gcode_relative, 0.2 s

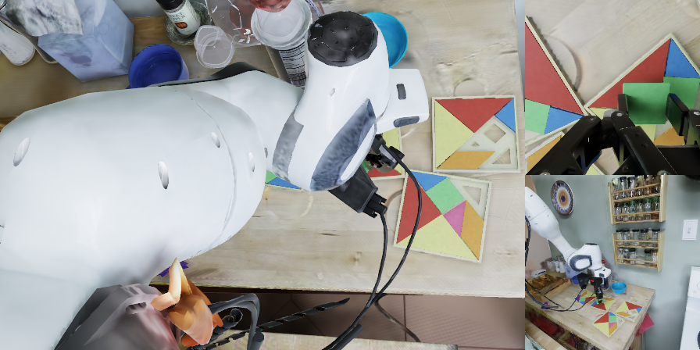R 419 -156 57, 0 0 -100, 59 80 0, 41. Camera 144 -205 856, 28 24 -93, 7 -97 -23

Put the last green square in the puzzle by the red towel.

G91 G1 X5.5 Y-24.9 Z-2.4 A-0.1 B0.2 C-1.1 S30.9
